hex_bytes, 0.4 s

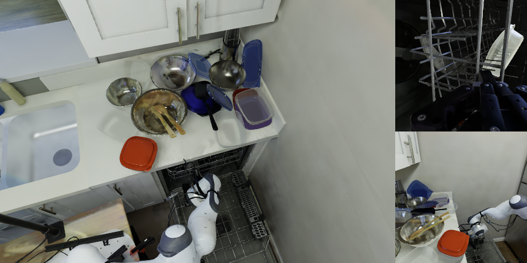R -7 1442 500, -27 49 83, -15 -87 47, 0. Camera 1187, 1 89 46, 100 -1 0

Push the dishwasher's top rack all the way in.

80187E8E68027FA801FF5
